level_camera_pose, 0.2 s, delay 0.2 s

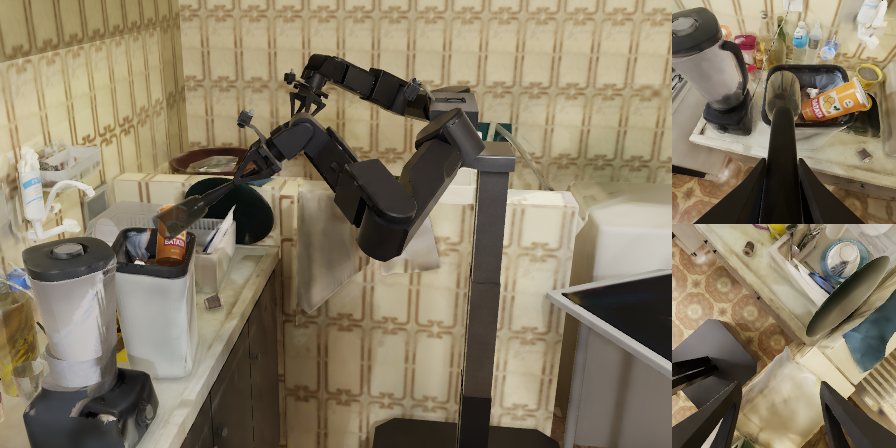R -106 425 2102, -37 88 -30, -64 0 77, 60. L -204 418 1431, -80 60 -6, -8 0 100, 25. Camera 880, 0 34 94, 100 0 0
R473606776463588470436500577060 L449604608420560494492500600025

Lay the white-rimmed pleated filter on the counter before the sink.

R473606776463588470437500578062 L449605608421561495493500600000
